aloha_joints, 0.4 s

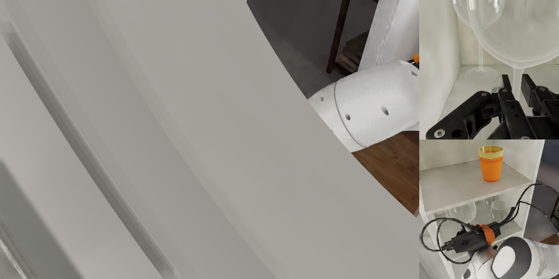R joints 26 5 2 -127 -122 129 -39, 660 213 76, 97 -22 -14, -23 -97 0, 19. Camera 76 670 931, 39 -50 -77, -78 -62 0
[0.459, 0.090, 0.043, -2.217, -2.122, 2.245, -0.674, 0.22]

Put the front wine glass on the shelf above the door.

[0.473, 0.087, 0.030, -2.217, -2.118, 2.250, -0.677, 0.00]
